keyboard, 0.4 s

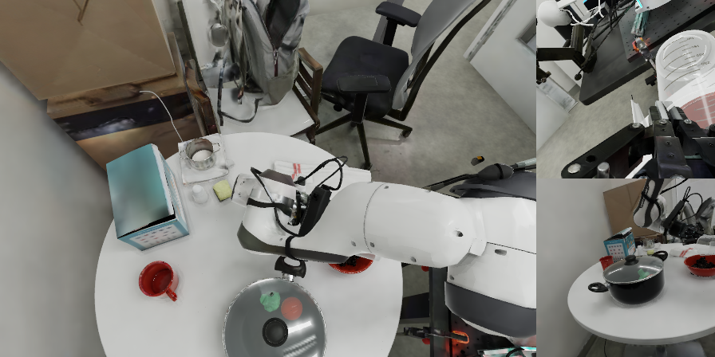R 239 745 244, 93 31 -18, -33 53 -78, 5. Camera 888, 0 89 46, 100 0 0

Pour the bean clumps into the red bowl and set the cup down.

> a18 r24 s33 i15 e2 j18 x5
